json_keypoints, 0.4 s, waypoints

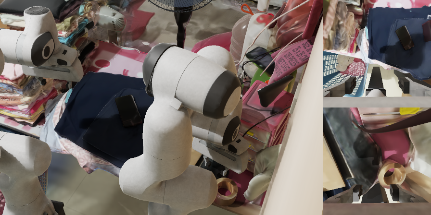R 255 -346 100, -29 4 -96, -46 -88 11, 50. L 326 225 313, -1 -1 -100, 2 -100 1, 78. Camera -580 -341 1228, 68 15 -72, 22 -98 0
{"right": {"points": [290.1, -350.9, 214.3, 271.0, -315.7, 95.9, 239.2, -377.3, 103.3]}, "left": {"points": [327.6, 226.3, 432.9, 327.4, 176.1, 313.3, 325.6, 274.1, 312.4]}}

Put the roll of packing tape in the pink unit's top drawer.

{"right": {"points": [280.7, -355.0, 215.0, 263.3, -317.1, 97.3, 231.9, -378.1, 102.5]}}
